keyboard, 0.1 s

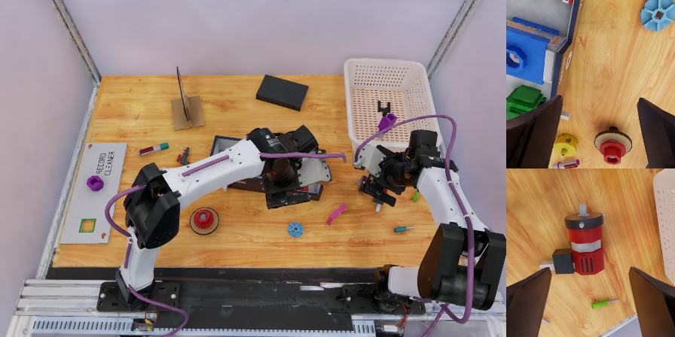R 347 874 461, -32 84 43, 38 -30 87, 78. L 58 840 414, 27 96 12, 12 9 -99, 76. Camera 974, 0 87 50, 100 0 0

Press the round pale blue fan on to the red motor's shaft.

R> d1 f3 s2 x1 L> d9 f8 s7 k1 e2 j2
